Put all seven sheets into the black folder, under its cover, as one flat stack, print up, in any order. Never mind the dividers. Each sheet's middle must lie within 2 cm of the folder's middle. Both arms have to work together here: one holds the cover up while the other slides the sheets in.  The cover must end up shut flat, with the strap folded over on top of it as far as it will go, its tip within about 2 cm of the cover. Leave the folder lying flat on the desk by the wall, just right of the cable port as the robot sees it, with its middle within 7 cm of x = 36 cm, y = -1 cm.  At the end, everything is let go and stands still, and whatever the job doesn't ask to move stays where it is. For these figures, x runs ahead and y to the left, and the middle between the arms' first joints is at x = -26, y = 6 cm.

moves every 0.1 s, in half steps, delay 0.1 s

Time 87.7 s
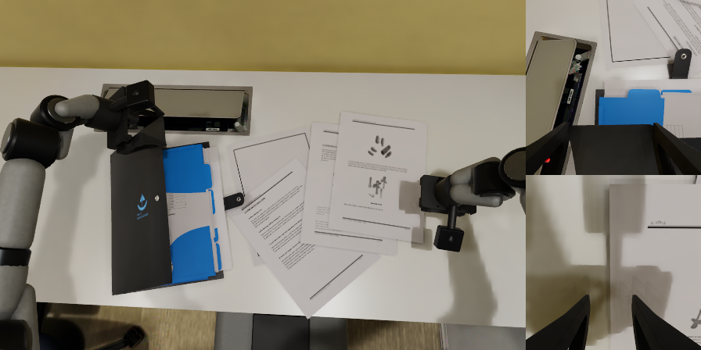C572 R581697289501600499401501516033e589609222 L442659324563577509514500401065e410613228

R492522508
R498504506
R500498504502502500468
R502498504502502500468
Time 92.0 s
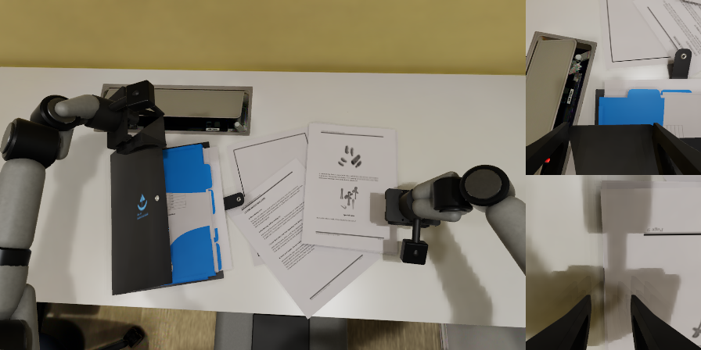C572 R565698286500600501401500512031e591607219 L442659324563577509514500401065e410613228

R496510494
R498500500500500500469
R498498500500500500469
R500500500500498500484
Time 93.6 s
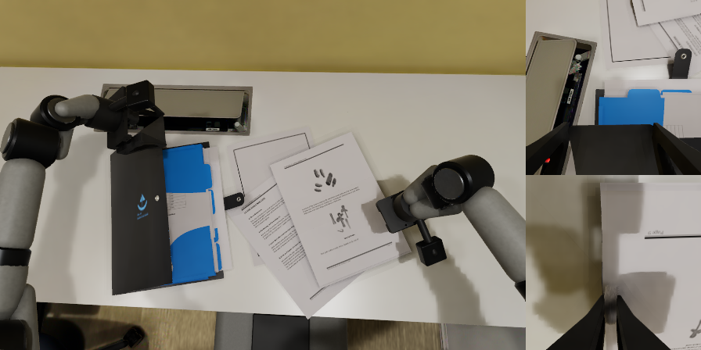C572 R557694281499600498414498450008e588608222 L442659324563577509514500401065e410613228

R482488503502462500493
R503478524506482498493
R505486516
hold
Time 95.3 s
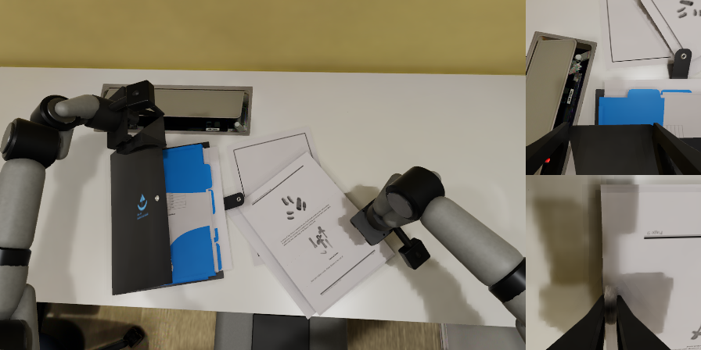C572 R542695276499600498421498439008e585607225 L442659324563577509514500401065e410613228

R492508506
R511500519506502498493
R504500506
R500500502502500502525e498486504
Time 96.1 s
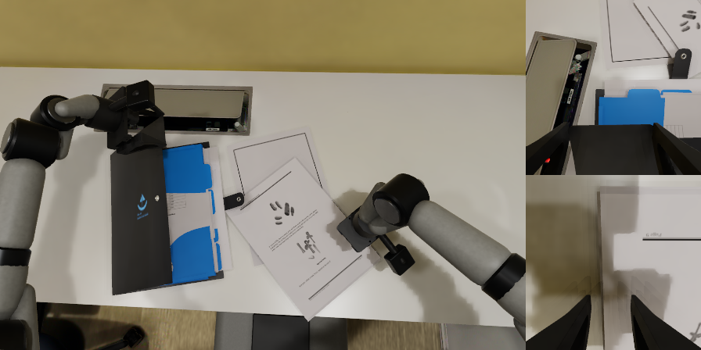C572 R542696278499600500421499439031e583604227 L442659324563577509514500401065e410613228

R502496504
R502496502
R502514502
R500530500
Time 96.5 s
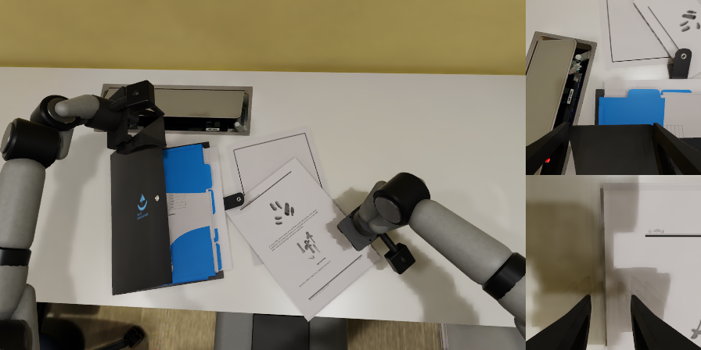C572 R543696278499600500421500439031e583604227 L442659324563577509514500401065e410613228

R500526498
R490514492e494500504
R494506496498498500469e496496504
R498502496498500500469
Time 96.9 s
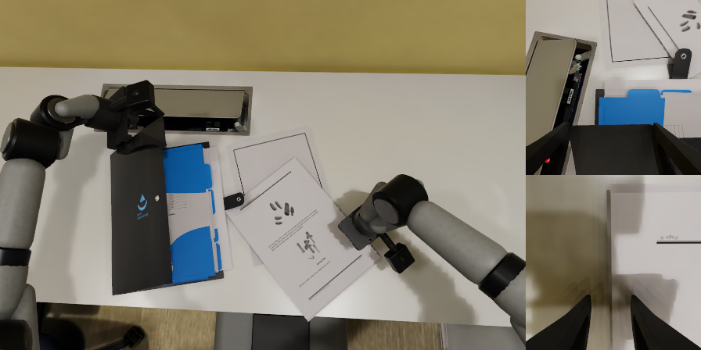C572 R543699279500600501420500439017e583605227 L442659324563577509514500401065e410613228

R496502496500500500484
R498504494500500500493
R498502496500498500493
R498502498500500500493
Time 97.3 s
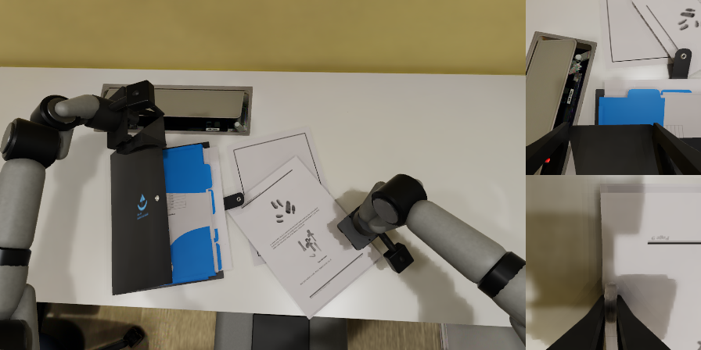C572 R543699279500600500420500439008e583605227 L442659324563577509514500401065e410613228

R498484498
R500468500
R496462506500512500493
R495464516502528500493
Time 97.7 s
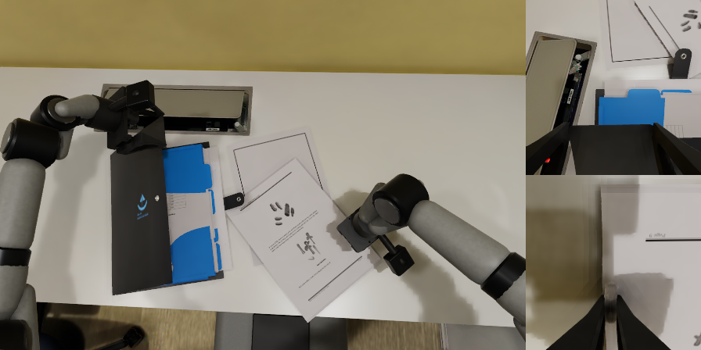C572 R542695278499600499418499443008e583603227 L442659324563577509514500401065e410613228

R489476517502540500493e498474508
R491488516500548498493e496472508
R499492520502542496493
R495494516502532498493
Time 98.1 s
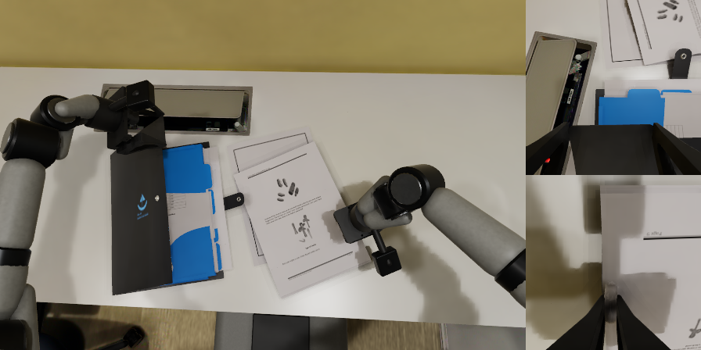C572 R540692281499600500405499470008e583600228 L442659324563577509514500401065e410613228

R496496506500516500493
R504500504
R504498504
R504498504
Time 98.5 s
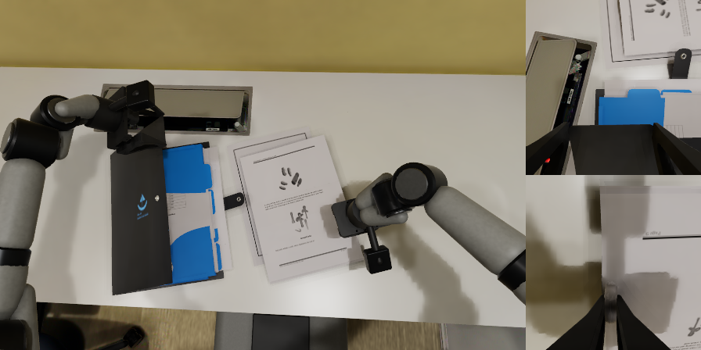C572 R538691281499600499403499477008e583599228 L442659324563577509514500401065e410613228

R504498504
R504498504
R502500504
hold
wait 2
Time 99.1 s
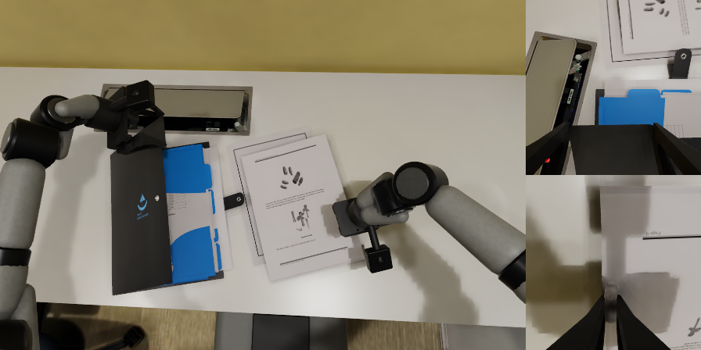C572 R539691282499600499403499477008e583599229 L442659324563577509514500401065e410613228

hold
R483502517
R466506536
R448506545
R444502545
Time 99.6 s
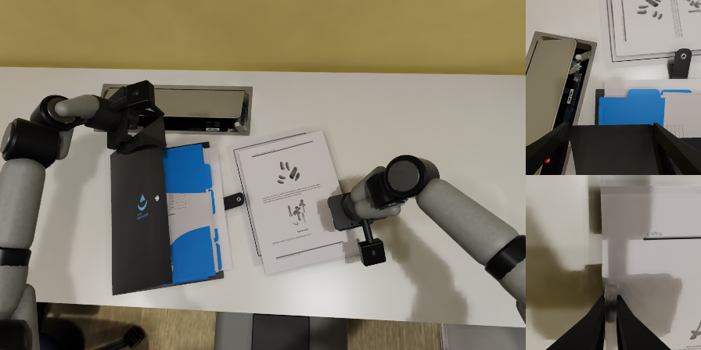C572 R534693288500600500402500478008e578601232 L442659324563577509514500401065e410613228

R465510522
R486516505
R500518494
R502516492
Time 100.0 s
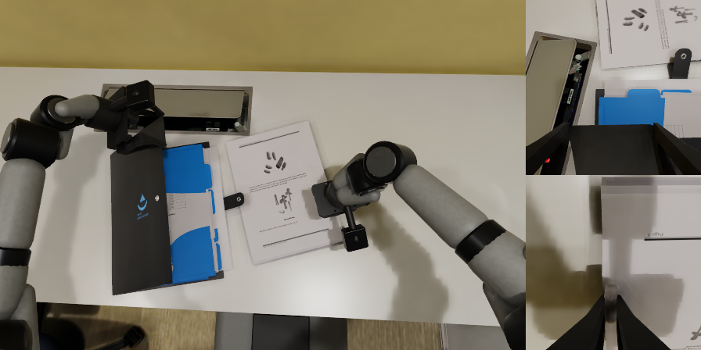C572 R531695291500600501403501477008e573603236 L442659324563577509514500401065e410613228

R496506494498500502525
R498502496498500502525
R496502496498500502519
R496502496
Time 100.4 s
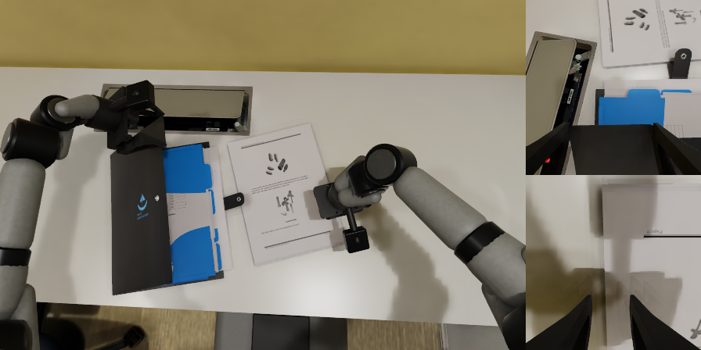C572 R531695291501600501403501477031e573604235 L442659324563577509514500401065e410613228

R498502496
R498502496
hold
R494484498
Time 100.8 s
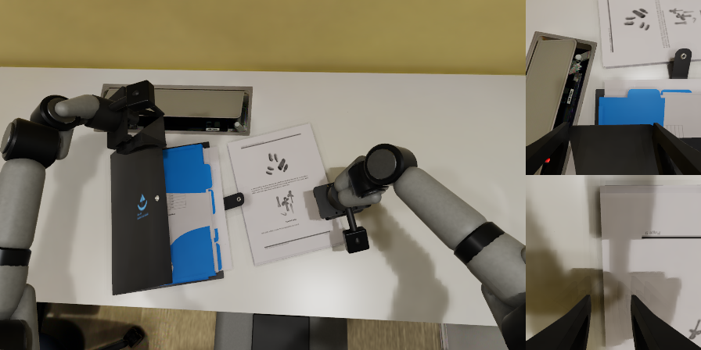C572 R531695291500600500403500477031e573604235 L442659324563577509514500401065e410613228

R488464499
R438468497
R390482495
R351494485
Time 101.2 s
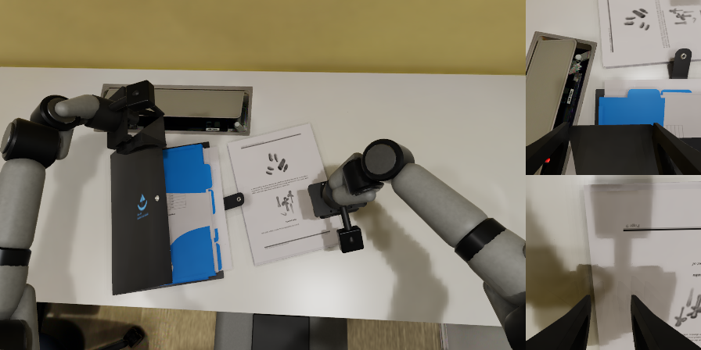C572 R521691290500600499402500479031e569603237 L442659324563577509514500401065e410613228

R349496481
R359496485
R365502483
R389504481
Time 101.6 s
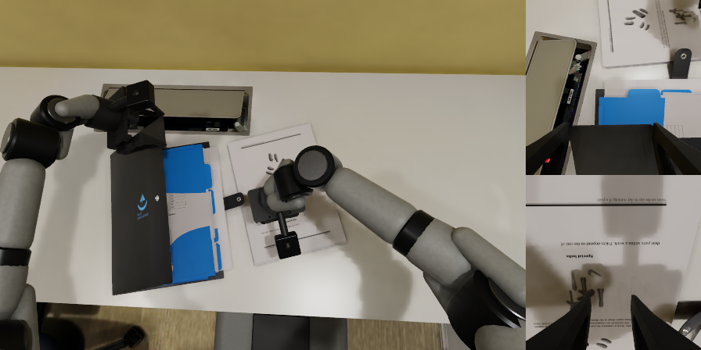C572 R491691287499600500403500477031e556607242 L442659324563577509514500401065e410613228

R409500482
R453516490
R490536496
R508546500
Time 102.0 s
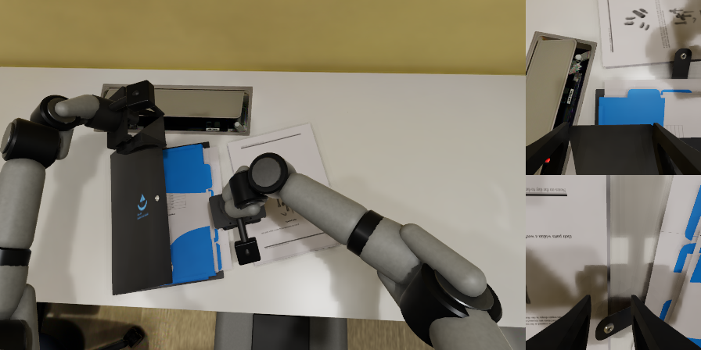C572 R480695285499600500403499477031e546610243 L442659324563577509514500401065e410613228

R502542496
R496522494
R492504496
R496500498500500500469
